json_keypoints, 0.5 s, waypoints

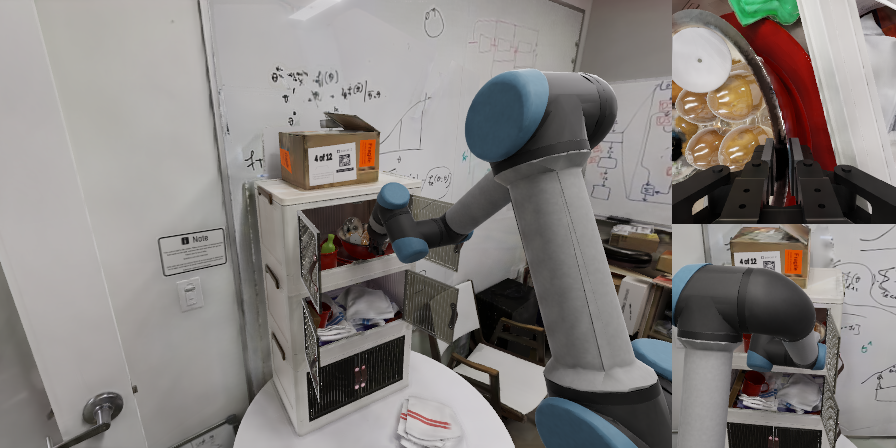R 711 -19 618, 63 -26 -74, -68 29 -68, 9. Camera -61 584 1008, 81 -49 -30, -52 -85 -2
{"arm": {"points": [636.1, 12.0, 706.4, 721.0, -23.4, 628.0, 701.3, -14.9, 608.3]}}

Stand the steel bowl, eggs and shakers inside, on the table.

{"arm": {"points": [627.4, 23.3, 718.8, 711.7, -13.1, 640.9, 698.6, -7.7, 626.7]}}
